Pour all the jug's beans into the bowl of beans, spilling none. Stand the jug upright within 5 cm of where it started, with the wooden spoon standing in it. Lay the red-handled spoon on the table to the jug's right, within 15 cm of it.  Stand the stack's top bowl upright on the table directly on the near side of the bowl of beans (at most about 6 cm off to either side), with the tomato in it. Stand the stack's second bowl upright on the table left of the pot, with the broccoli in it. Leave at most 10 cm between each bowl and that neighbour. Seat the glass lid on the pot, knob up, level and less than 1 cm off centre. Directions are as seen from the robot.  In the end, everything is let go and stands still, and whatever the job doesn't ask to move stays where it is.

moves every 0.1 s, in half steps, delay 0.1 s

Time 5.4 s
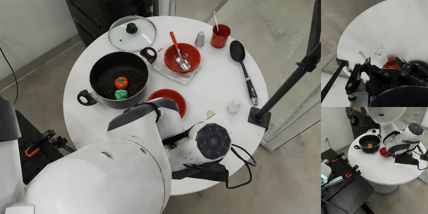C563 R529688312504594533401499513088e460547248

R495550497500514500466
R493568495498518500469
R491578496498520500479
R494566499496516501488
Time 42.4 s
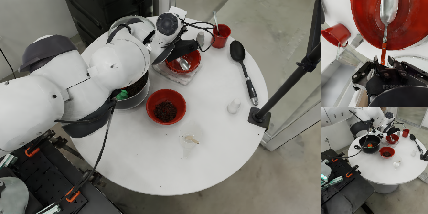C563 R517697439511579560409532475040e452602313

R499508496499500504461
R500506498501500504470
R498504498500500502480
R498502498500500502485
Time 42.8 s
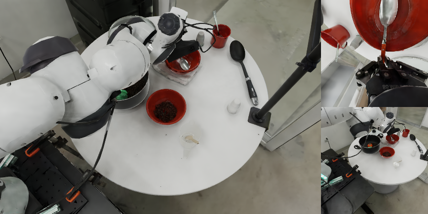C563 R517698439510579560408531475016e452603313

R497502496500500502485
R497502496500500502485
R497502496
R497502496
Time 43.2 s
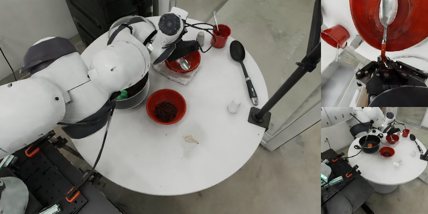C563 R517698439510579560408530475016e452603313

R497502496
R497502496
R497502496
R497502496
R497502496
R498502498
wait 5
R498482490483498495490
R499462484467496491490
R501432467444498485490
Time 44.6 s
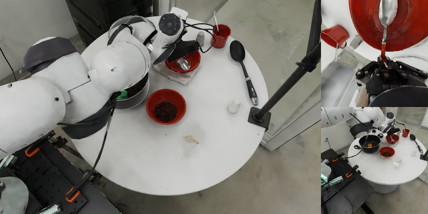C563 R516698438508582557409529472016e452600314

R507398458430500478490
R524388438436510479490
R536392421447518483490
R554420380463530489490
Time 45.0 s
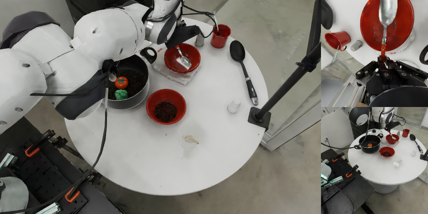C563 R516688430513595529410524464016e451587316

R566448349474538495490
R569462326481546498490
R568464318486548501490
R562456321488550501490
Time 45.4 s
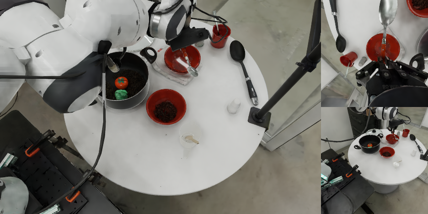C563 R528686406516598513404519480016e454573311

R557450333492550500490
R554450339494550501490
R555452345498552500490
R558456349500554502490
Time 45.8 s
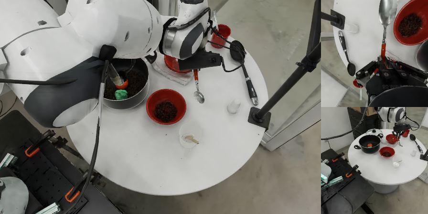C563 R538685377515599503401515504016e458563300

R563460352502554500490
R568464357504556499490
R571468362506556499490
R576470365506556499490
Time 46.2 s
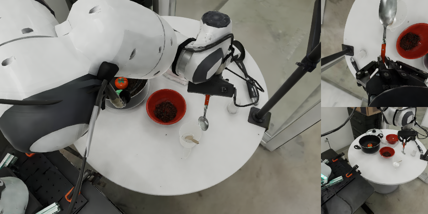C563 R548685349512599497406512531016e461557291

R578472367505556497490
R575484380505554497490
R569496393505550497490
R553530434505538495490
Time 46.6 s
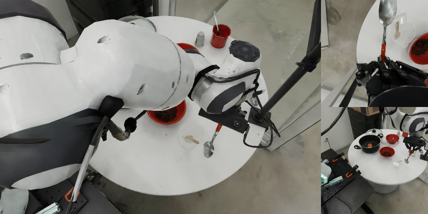C563 R558686324509599495417510555016e464558282

R542562469507528494490
R533594509507516492490
R532612536508510488490
R535612548509506486490
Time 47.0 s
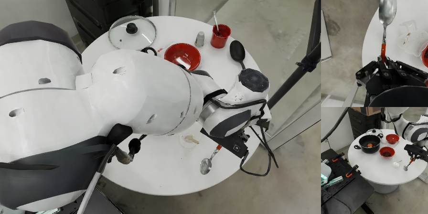C563 R557698314506600495424507564016e467564279

R539604549507502484490
R544574546505502485490
R548548543503500485490
R550526543503500485490
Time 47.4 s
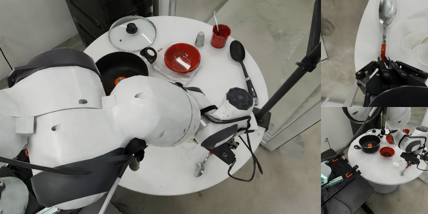C563 R556715316506600497424506565016e469575280

R551514540503500485490
R549502539503500485490
R546494535501500487490
R542492536501500487490
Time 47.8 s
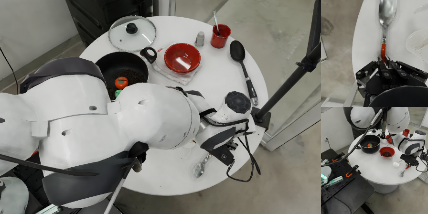C563 R557718316507600498425507565016e469579281

R538492535501500487490
R536492535501500487521
R536492533501500487521
R536492533501500487521
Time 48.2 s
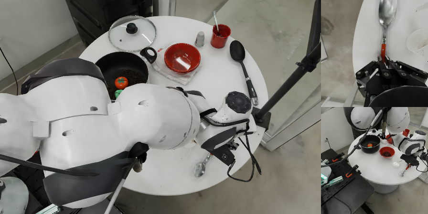C563 R558717317508600498425507565024e469580281

R531492532502500489512
R525492521500500492500
R519492510
R510494500
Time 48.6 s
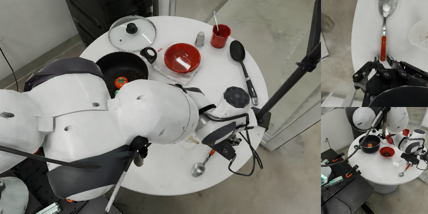C563 R561717321512599498425510565037e469582283

R505496493
R501498494
R497500495
R496500499
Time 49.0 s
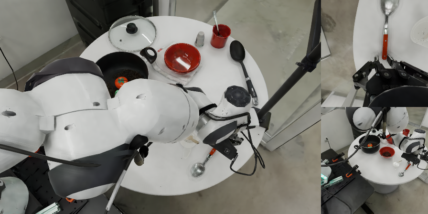C563 R562717321513599498425511566037e469582284

R496500499
R496500499
R496500499
R496500499
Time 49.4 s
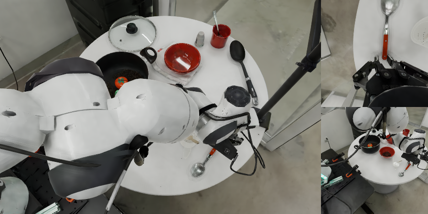C563 R562717320513599498425511566037e469582283

R496500499
R496498501
R494498501
R496498503
R496498503
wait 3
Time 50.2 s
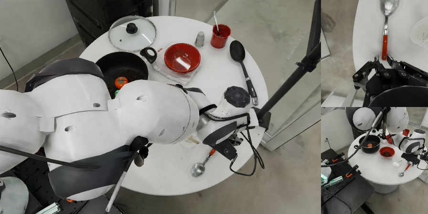C563 R562716321513599499425511566037e469580283

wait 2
R500470498
R500444498
R490408512500506500494
R481384526500510500494
R455390567500528498494
R432408602500542498500
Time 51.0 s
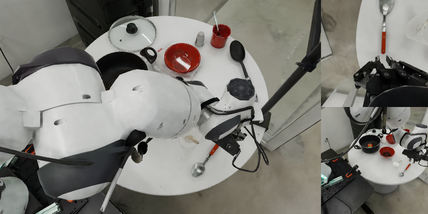C563 R562702327515599500431511571030e466572287

R410432636499554496500
R402448654499562494500
R403454660498568492500
R409454658500572490500
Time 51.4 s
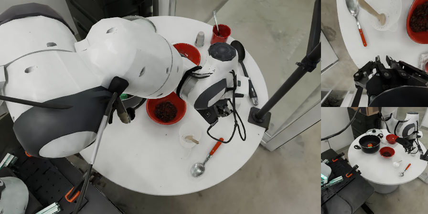C563 R550695349518598497451511586030e460564297

R414454655500572490500
R418456652500572492500
R429472640499560494500
R440488633499548494500
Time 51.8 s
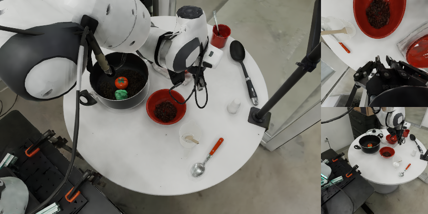C563 R535690374521598493483511598030e449562312

R455510616497532496500
R465532606498520498500
R480540580498512498500
R490538561498508500500
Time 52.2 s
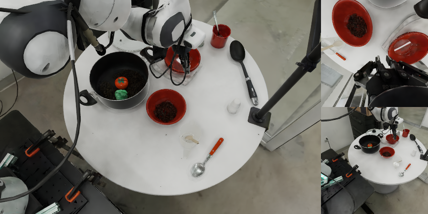C563 R527690389521597490496511599030e443566320

R500528539
R505516525
R506506519
R503502516
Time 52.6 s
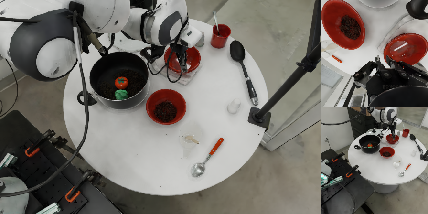C563 R527693392522597490497511599030e443571322

R499502515
R497504513
R499504515
R501500514
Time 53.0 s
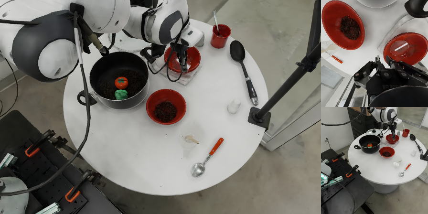C563 R527694392521597489499512599030e443573323

R502498512
R505496505
R504496499
R504498497
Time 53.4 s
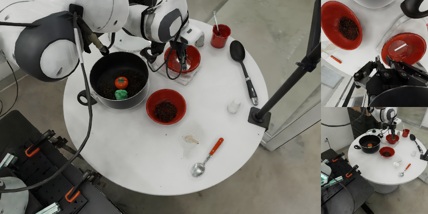C563 R527694394521597489498512599030e442575324

R501498496
hold
hold
hold
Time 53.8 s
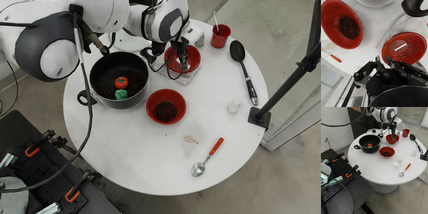C563 R527694394521597488498512599030e442575324

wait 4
R496500499
R496500501
R496500501
R494520499
R492538500
R494548499
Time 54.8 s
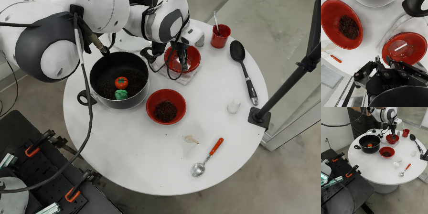C563 R527695393520597488498513599030e442576324

R498552502
R504546507
R511538514
R514526518505500495500
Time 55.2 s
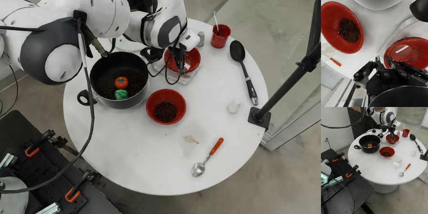C563 R524701392519597486497514599030e442578324

R516516517505500495500
R516510517505500495500
R515506515505500495500
R514506516505500495470
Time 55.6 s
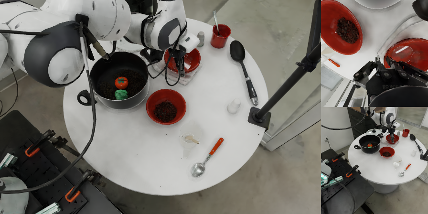C563 R525702392519597487497514599030e443580324

R513508514505500495470
R511508512504500497474
R508508509504502497483
R505506503502502498493
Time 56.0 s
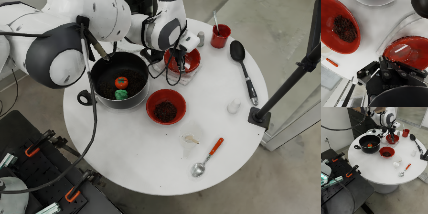C563 R526702394520597489497512599006e443581324

R502506500500502500495
R500506500500502500495
R498504498500502500495
R496504499
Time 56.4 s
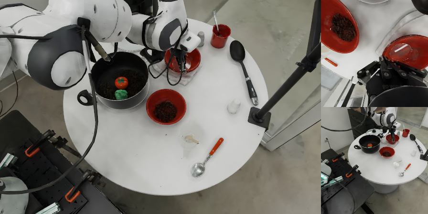C563 R527703394521597489498512599006e443582324

R496504499
R496504499
R496504499
R496504499
R496504499
R496504499
R496504499
R496504499
R498504498
R498504498
R498502498
R498502498
R498502498
R498502498
R498502498
R498502498
R493494495
R490484492
R488472490512498499495
R488460490525498501495
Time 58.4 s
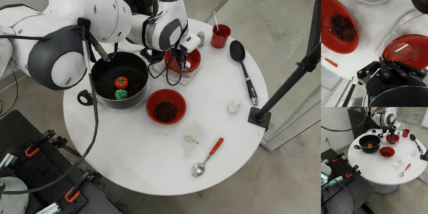C563 R527703394521597490498511599006e443580323

R485444487533498501495
R482430481536500505495
R481404479526498505496
R483384479513498505496
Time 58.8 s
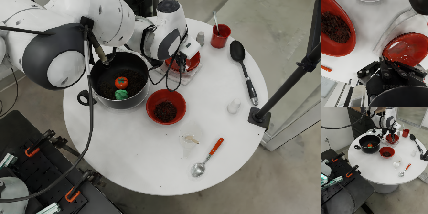C563 R527701395522597506499494600004e445573321

R484382483507496503497
R483390487
R485418485
R486440482
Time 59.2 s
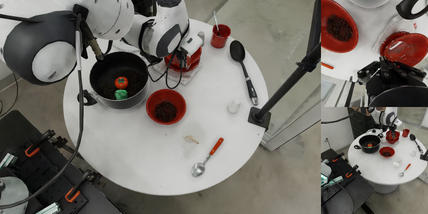C563 R526690395522597509499491600004e445565318

R490456482
R494462483
R497462484
R499460486
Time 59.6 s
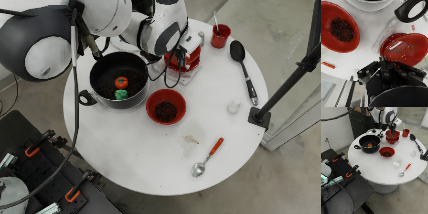C563 R525689394521597509498491600004e445562317

R499462488
R500468492
R499480494
R499492496
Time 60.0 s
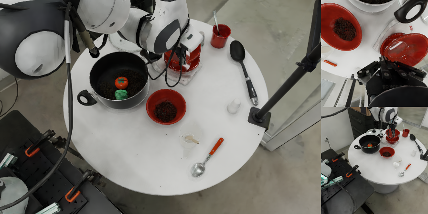C563 R525684393521597510497491600004e444558316

hold
R500508502
R503508504
R505506505
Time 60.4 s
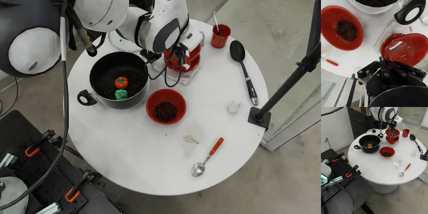C563 R524684392520598509497491600004e444557316

R506504507
R506504507
R506504507
R506504507
R506504507
R506492499
R506480491500496500497
R512480452500484498497
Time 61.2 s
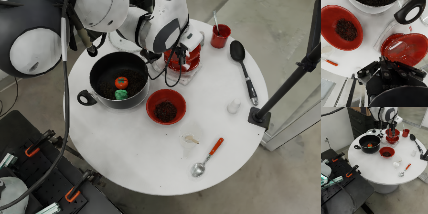C563 R525684392520597510497491600004e445557315

R517480415498472498497
R516482362498458500497
R512482324498448500497
R490478300496440501497
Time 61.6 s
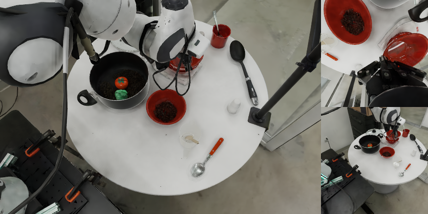C563 R531684379520597513481491598004e449553307

R466476292496438499497
R425474301496438499497
R391474314496440499497
R362476329496446499497
